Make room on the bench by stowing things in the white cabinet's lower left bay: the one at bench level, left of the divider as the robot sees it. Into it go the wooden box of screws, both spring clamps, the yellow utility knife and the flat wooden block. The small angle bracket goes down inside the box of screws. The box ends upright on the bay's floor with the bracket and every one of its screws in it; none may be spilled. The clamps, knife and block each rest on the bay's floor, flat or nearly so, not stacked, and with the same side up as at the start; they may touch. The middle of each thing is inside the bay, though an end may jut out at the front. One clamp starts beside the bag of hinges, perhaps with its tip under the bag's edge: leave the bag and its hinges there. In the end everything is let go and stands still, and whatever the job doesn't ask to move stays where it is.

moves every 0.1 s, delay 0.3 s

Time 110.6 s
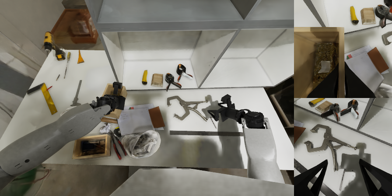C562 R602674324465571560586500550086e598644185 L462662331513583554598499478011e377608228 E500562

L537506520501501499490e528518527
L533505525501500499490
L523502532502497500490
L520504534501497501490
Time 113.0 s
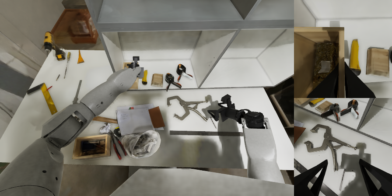C562 R602674324465571560586500550086e598644185 L481678394501583556600499499011e422621273 E500562

L508500503e502493508
L508499504
L505501504
L506502502
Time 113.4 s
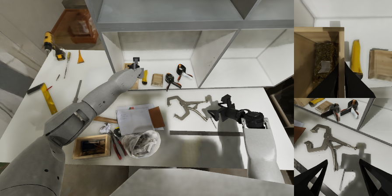C562 R602674324465571560586500550086e598644185 L481681396501583556600499499011e423620275 E500562

L508502499
L509501498
L509501498499502500526
L509501498499502500526
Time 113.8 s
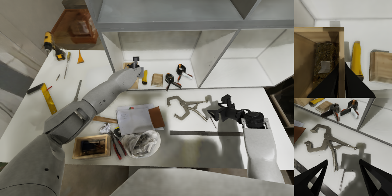C562 R602674324465571560586500550086e598644185 L480681397501582557600499500011e423619276 E500562

L507501497499501500522
L504508493
L502510492
L502509492
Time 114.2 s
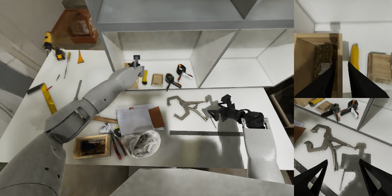C562 R602674324465571560586500550086e598644185 L482678400501581559600499499034e424619277 E500562

L501506495
L499502499
hold
hold
